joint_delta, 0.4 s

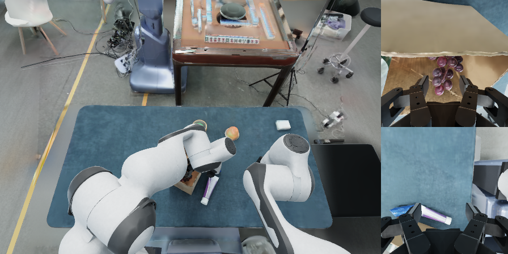R joints 1 -39 -1 -154 0 113 43, 326 -243 294, -4 1 -100, -100 -5 4, 69. L joints 1 13 -37 -130 36 113 2, 410 65 144, -1 53 -85, -96 24 16, 49. Camera 71 35 1136, 50 1 -87, 7 -100 3

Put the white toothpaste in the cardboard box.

R607776439591586563196501 L552219548378280539729499
